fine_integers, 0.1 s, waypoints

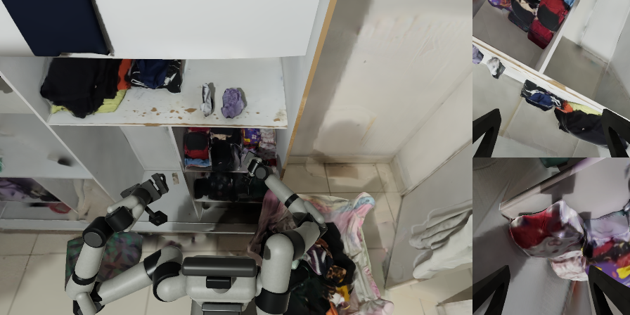R 585 -147 -274, 53 -29 -79, 52 86 4, 72. L 279 240 91, 80 -4 -60, -27 86 -43, 89. Camera -137 -41 920, 53 1 -85, 2 -100 0
58451,-14694,-27372,6861,24027,-1806,7154,27874,24014,9112,-5611,21600,-3408,8935

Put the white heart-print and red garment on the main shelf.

59393,-14832,-28075,7079,23963,-1704,7332,27874,24013,9112,-5611,21600,-3408,8936
